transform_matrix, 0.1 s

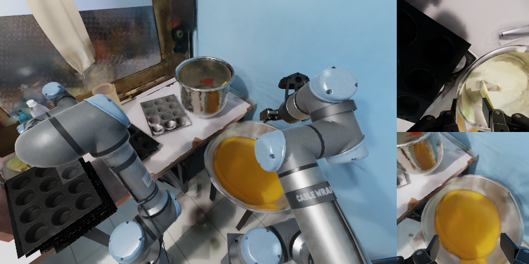R 372 -287 415, 49 -1 -87, -1 -100 1, 88. L 577 620 133, 28 6 -96, 5 100 7, 40. Camera -106 -22 911, 64 3 -77, 4 -100 0
right matrix: 0.871 -0.007 0.490 0.372 -0.001 -1.000 -0.012 -0.287 0.491 0.010 -0.871 0.415; gripper: 0.088
left matrix: -0.960 0.045 0.276 0.577 0.063 0.996 0.056 0.620 -0.273 0.071 -0.960 0.133; gripper: 0.040

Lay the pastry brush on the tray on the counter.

left matrix: -0.861 -0.199 0.468 0.584 -0.174 0.980 0.096 0.658 -0.477 0.001 -0.879 0.150
